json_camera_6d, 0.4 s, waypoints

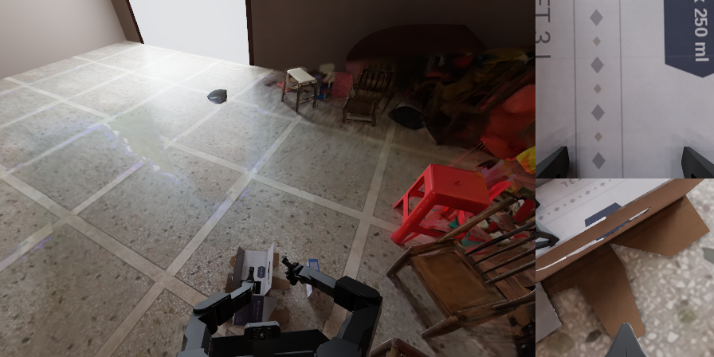R 105 525 1298, -48 30 82, 61 -56 56, 0. L -96 636 1389, 4 34 94, 99 7 -7, 69. Camera 1464, -1 -70 -71
{"right": {"position": [0.105, 0.525, 1.298], "rotation": [-0.632, -0.770, -0.092, 0.606, -0.564, 0.561], "gripper": 0.000}, "left": {"position": [-0.096, 0.636, 1.389], "rotation": [0.091, -0.938, 0.335, 0.995, 0.071, -0.073], "gripper": 0.069}}

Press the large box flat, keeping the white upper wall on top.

{"right": {"position": [0.105, 0.525, 1.298], "rotation": [-0.632, -0.770, -0.093, 0.606, -0.565, 0.561], "gripper": 0.000}, "left": {"position": [-0.095, 0.656, 1.390], "rotation": [0.088, -0.931, 0.355, 0.996, 0.071, -0.062], "gripper": 0.070}}
